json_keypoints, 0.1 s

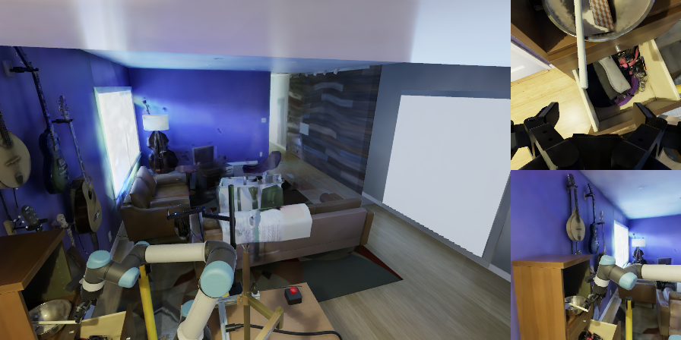R 431 -1 342, 35 -9 -93, -36 -93 -5, 85. Camera -14 990 1245, -27 -91 -31, -96 29 0
{"arm": {"points": [388.7, 9.8, 453.3, 450.0, 47.9, 344.0, 412.2, -49.8, 339.1]}}

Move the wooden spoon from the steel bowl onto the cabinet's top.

{"arm": {"points": [408.6, 17.7, 460.3, 478.1, 55.7, 356.0, 453.7, -46.4, 355.4]}}
